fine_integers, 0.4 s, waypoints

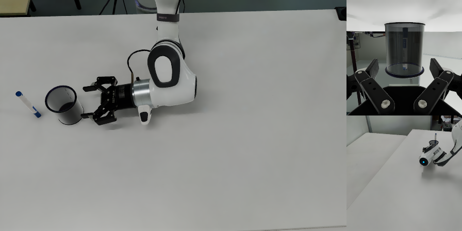R 660 -160 67, 9 -98 -18, 100 9 0, 89. Camera 1066 116 852, -43 0 -90, -3 100 2
65989,-15952,6741,12646,13919,-10575,8943

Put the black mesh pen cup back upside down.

66426,-22644,5096,12716,13936,-10579,8956
